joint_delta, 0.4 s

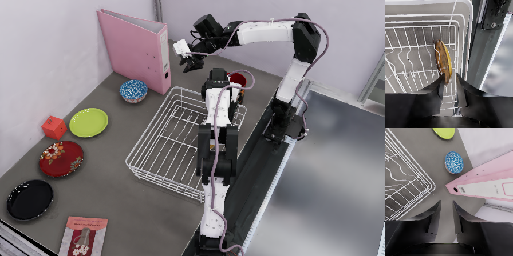R joints 6 82 64 -22 -22 -51, 402 -226 196, 66 45 -61, 75 -50 44, 32. L joints -65 108 93 -53 13 17, 155 -78 138, -6 -44 -90, -99 -7 10, 31. Camera -107 614 1031, 31 -55 -78, -87 -49 0

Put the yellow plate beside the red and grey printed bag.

R500500500500500500499 L502518502502512504469
